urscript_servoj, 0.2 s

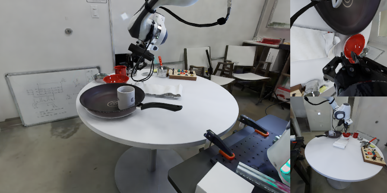R joints -2 50 6 -86 25 154 20, 790 73 113, 32 29 -90, 56 71 43, 32. Camera -18 480 402, 75 -47 -45, -52 -85 2
servoj([-0.0348, 0.8792, 0.1101, -1.4938, 0.4349, 2.6854, 0.3520])
rq_move(162)

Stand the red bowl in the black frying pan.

servoj([-0.0473, 0.9101, 0.1208, -1.4537, 0.4432, 2.6728, 0.3337])
rq_move(161)
